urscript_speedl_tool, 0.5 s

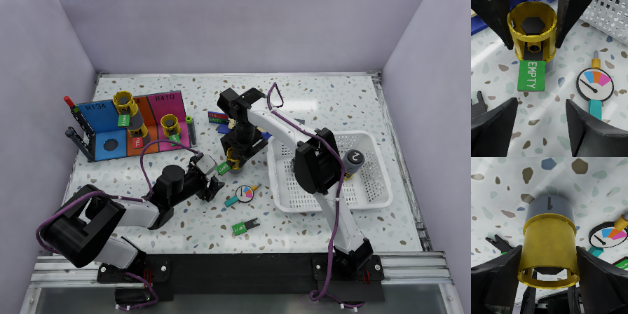R 2 897 499, -1 100 0, 69 1 -72, 56. L -61 899 430, 71 32 63, 67 -1 -75, 57. Camera 967, 0 87 49, 100 0 0

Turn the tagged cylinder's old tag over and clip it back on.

speedl(in_tool([0.000, 0.000, 0.000, 0.00, 0.00, 0.00]), a=5) # right
rq_move(130) # right
speedl(in_tool([0.000, -0.001, 0.000, 0.00, 0.00, -0.01]), a=5) # left
rq_move(81) # left
